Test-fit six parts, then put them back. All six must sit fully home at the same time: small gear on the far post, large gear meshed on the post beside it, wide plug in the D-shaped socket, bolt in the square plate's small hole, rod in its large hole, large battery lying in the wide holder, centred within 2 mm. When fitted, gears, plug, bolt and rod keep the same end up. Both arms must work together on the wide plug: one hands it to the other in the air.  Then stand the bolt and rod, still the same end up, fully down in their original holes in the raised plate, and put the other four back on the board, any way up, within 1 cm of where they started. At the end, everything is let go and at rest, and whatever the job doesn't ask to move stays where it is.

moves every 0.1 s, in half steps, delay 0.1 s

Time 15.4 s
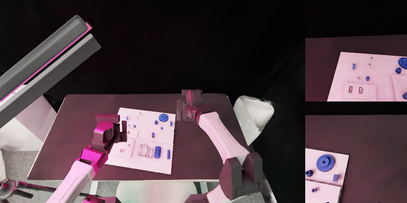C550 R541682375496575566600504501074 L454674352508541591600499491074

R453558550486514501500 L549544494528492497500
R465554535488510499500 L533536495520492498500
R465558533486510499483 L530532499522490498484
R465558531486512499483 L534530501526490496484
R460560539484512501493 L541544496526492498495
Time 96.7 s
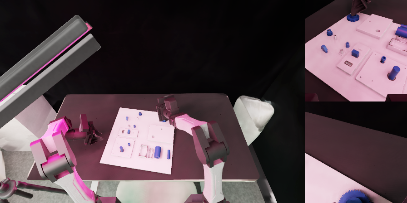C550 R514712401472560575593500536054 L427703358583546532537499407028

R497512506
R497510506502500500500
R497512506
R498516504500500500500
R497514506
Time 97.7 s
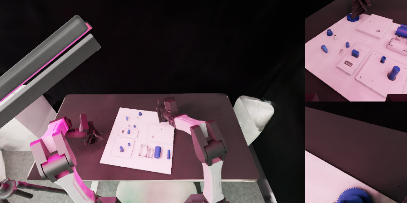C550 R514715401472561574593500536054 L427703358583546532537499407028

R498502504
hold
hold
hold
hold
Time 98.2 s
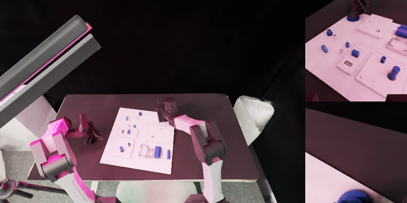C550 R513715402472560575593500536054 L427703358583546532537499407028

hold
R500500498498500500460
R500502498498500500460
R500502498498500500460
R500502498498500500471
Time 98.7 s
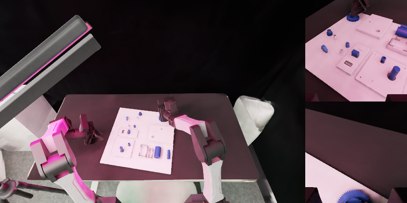C550 R513715402471560575593500536030 L427703358583546532537499407028

R500502498498500500471
R500502498498500500471
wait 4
R500486500502502500490
R500472502504502502490
R498454504508500503490
R497438506512500505490
R495418506516500505490
R495398508519500508490
R477374508525498510490
R459358508529494511490
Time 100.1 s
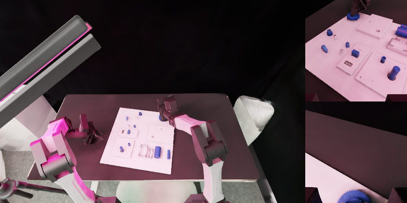C550 R513710402471558576593500536030 L427703358583546532537499407028

R431380504523490508490
R410406500518486506490
R392432492510482503490
R423454489506488503490
R430476492502490500490
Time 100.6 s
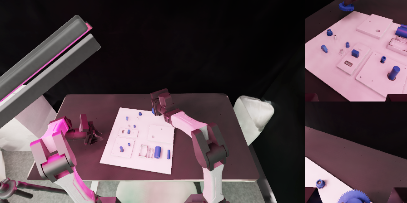C550 R498695403461549578589500545030 L427703358583546532537499407028

R433498490496490498490
R419504491494488497490
R433500490496490498490
R425496485496488498490
R421494487498486498490
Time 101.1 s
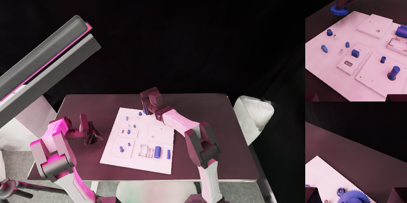C550 R486696402456551574586500551030 L427703358583546532537499407028

R413494490498484498490
R433496486498488498490
R445514483494490497490
R457528484492492495490
R461532490492494495490
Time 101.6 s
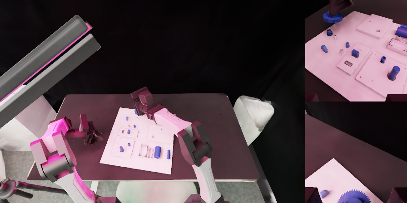C550 R474697402452553570582500557030 L427703358583546532537499407028

R467526489494494495490
R473520486494494497490
R479512490
R482508494498498500490
R482508494
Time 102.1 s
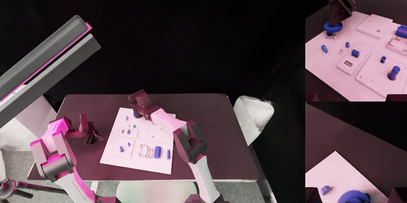C550 R473703401453558566582500558030 L427703358583546532537499407028

R484510495
R484510495500498500490
R483512492498496500490
R483512492
R484506495
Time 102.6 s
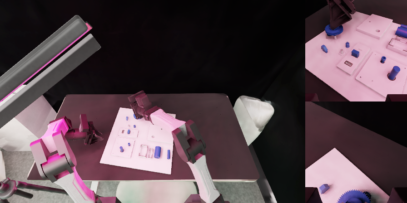C550 R473707401454560565582500558030 L427703358583546532537499407028

R484498495
R482492494
R484490497
R484490497
R482490496
R484490497
R486492497
R490494497
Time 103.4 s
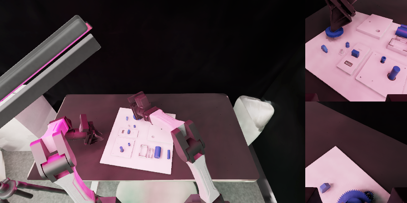C550 R471707400453560565581500559030 L427703358583546532537499407028

R496496500
R500496502
R500496504
R500496502
R500496502
R500496502
R500496502
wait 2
R500496502
hold
R500496504
R498494504502498500490
R498498504
R498504502
R500510500
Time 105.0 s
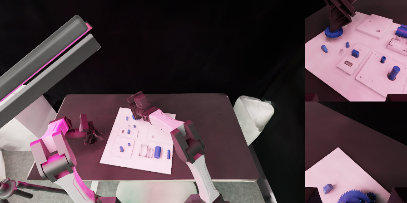C550 R470707400453559565581500559030 L427703358583546532537499407028

R500514500498500498490
R502520498
R502526496
R502528496496500496490
R504532496494500495490
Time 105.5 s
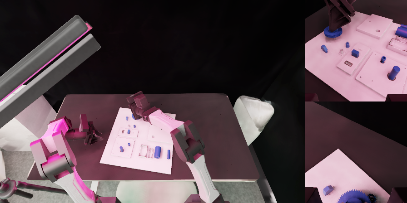C550 R470707400452559565581500559029 L427703358583546532537499407028

R504534496494500495490
R504532496494500495490
R504530496494500495490
R504528496496500496490
R504528496496500496490
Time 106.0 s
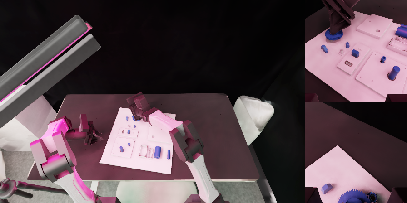C550 R470709400453560564581500559029 L427703358583546532537499407028

R504528496496500496490
R504528496496500496490
R504526496496500496490
R504524496
R502520496
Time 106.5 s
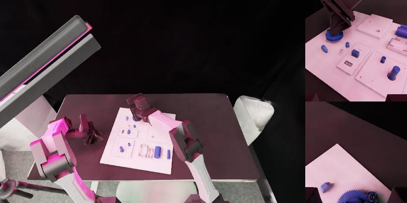C550 R470711400453561564581500559029 L427703358583546532537499407028

R502520496
R502520496
R502518496
R502512496
R502506496
R502504496
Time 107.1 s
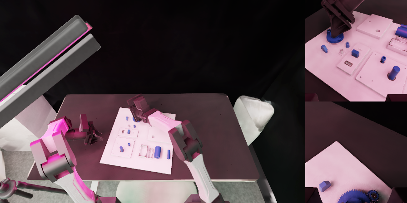C550 R471713400454562563581500559029 L427703358583546532537499407028

R502504496
R502504496
R502504496
R500502496
R500504496
R502504496
R500504496
R500504496
R502502496
R502504498
R502506498502498498490
R502508500504498498490
R502508500506500499490
R500504502506500501490
